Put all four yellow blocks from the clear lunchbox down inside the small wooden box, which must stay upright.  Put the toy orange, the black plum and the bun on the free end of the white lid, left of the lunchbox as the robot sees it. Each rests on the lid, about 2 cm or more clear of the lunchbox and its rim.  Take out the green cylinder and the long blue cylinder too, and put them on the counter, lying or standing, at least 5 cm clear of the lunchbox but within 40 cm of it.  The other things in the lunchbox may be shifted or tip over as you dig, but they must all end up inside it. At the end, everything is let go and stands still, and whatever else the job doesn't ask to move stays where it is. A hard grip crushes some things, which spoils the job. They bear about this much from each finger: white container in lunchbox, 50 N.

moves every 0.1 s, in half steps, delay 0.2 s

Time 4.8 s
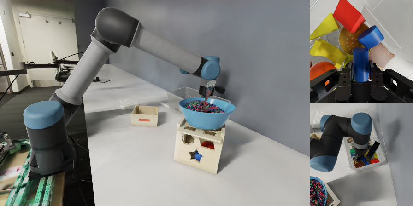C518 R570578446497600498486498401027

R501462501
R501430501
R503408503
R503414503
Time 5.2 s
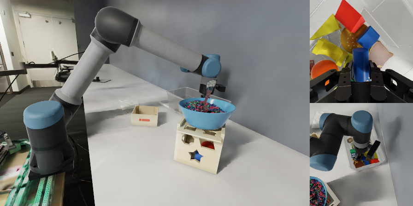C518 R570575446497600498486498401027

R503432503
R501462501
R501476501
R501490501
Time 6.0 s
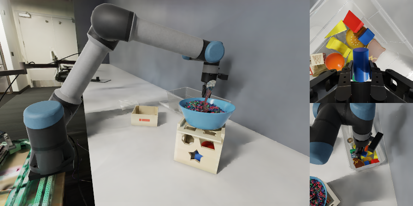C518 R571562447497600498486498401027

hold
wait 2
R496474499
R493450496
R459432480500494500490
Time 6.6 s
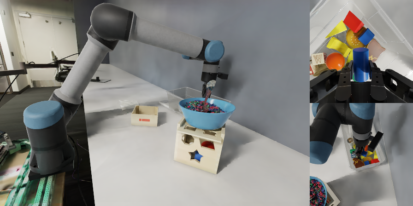C518 R571560447497600498486498401027

R427434465501490501490
R382458443501484501490
R363482435502484504490
R350510428502482504490
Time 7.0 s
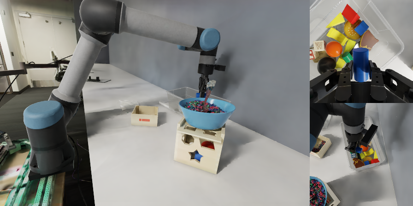C518 R562550443497600499490498400027

R353518428502482504490
R379564441502486504490
R402600454500488503490
R446634476501494501490
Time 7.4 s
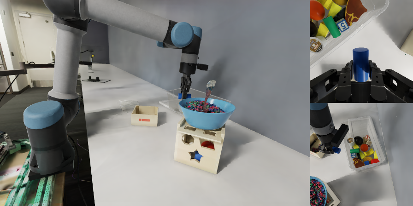C518 R536551431495600499501499400027

R471640488
R493618496
R493592496
R494560498
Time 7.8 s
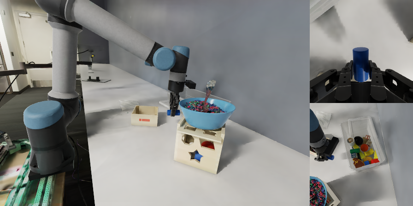C518 R526570426495600500505500400027

R496550499
R497528497
R497516497
R497508497
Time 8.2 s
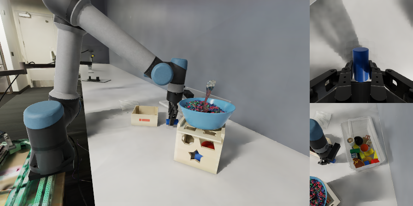C518 R525583426495600500505500400027

R499506499
R499506499
R499504499
R499504499
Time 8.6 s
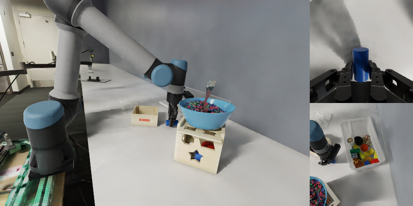C518 R525584426494600500505500400027

hold
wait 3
R500500500499500501516
R500500500500500500516
R500500500500500500516
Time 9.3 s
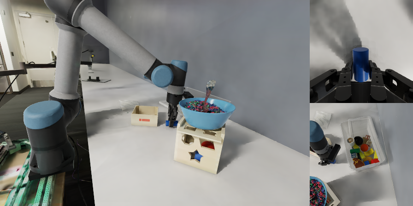C518 R525584426494600500505500400027

R499500501500500500510
R501474501
R504452501
R507404501
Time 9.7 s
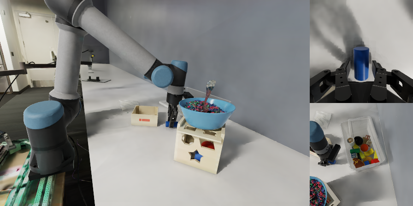C518 R525584426493600499505500400043

R509374502
R519354517500498497529
R527360532500496497529
R550402573501490496527
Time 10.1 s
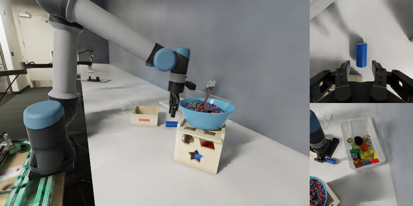C518 R526568426493600499505500400044

R565440605501486496515
R579480634502480494500
R581490638502480494500
R582498639501480496500
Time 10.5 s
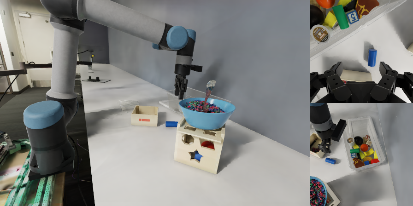C518 R535551440495600499512500401072

R581500638501482496500
R564520612500484497500
R549542586501488496500
R524552545500494497500
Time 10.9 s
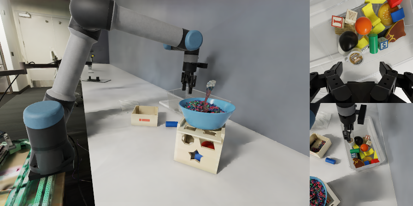C518 R550551465498600500524500403072

R513548522
R500528503
R500512503
hold
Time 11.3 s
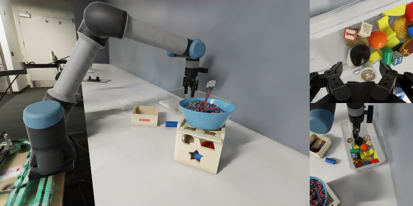C518 R555559473500600500528500404072

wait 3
R499522501
R499542501499498501500
R499564501
R500570503
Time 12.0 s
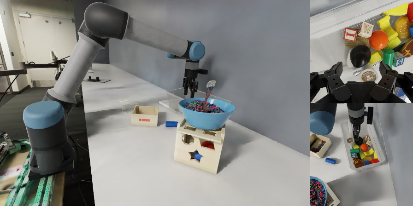C518 R555561473500600500528500404072

R499564501
R499550501
R499536499
R500532500
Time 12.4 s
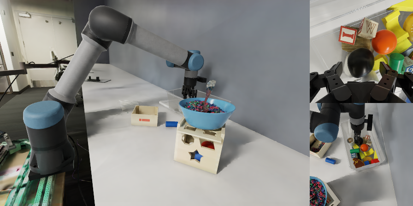C518 R555573473500600499529500404072

R500522500
R500516500
R499504499500500500460
R499500499500500500460
